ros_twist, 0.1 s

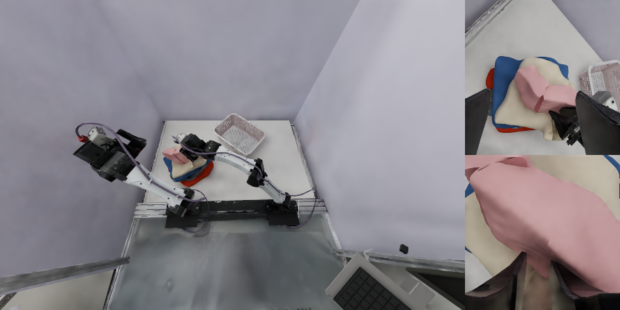R 266 260 209, 35 69 -63, 90 -44 2, 23. L 187 430 420, 86 27 -44, 48 -71 52, 87. Camera -177 32 955, 51 -4 -86, -3 -100 3

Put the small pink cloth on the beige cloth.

right_twist: {linear: {x: -0.005, y: -0.011, z: 0.055}, angular: {x: 0.07, y: 0.02, z: -0.05}}
right_gripper: {position: 0.022}
left_twist: {linear: {x: 0.000, y: 0.000, z: 0.000}, angular: {x: 0.00, y: 0.00, z: 0.00}}
left_gripper: {position: 0.088}
